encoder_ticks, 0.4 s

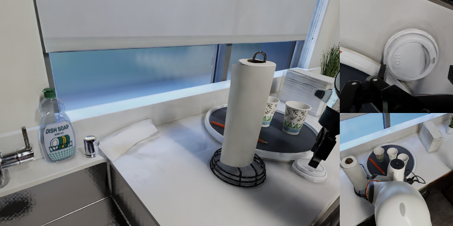R joints -21 -5 12 -149 13 151 -52, 461 -61 50, 12 8 -99, -53 85 0, 84. Camera 140 548 416, 84 -36 -41, -38 -92 5
1814,1994,2184,358,2193,3765,1457,84

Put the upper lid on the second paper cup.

1812,2012,2183,359,2192,3781,1452,84
